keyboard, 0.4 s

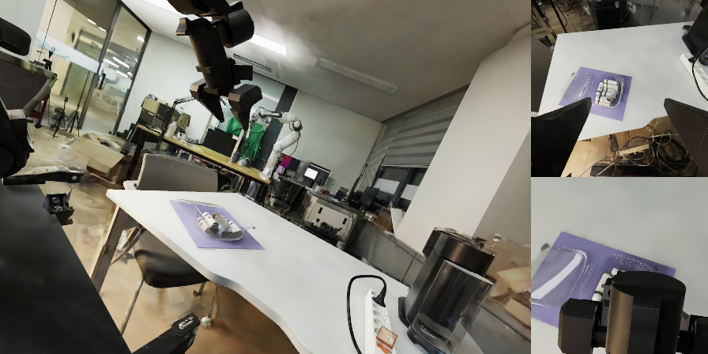R -104 -42 529, 47 65 60, 79 -1 -61, 85. Camera 305, 4 9 99, 92 -39 0

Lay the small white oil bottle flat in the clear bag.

> d9 f14 w18 k1 e2 j4
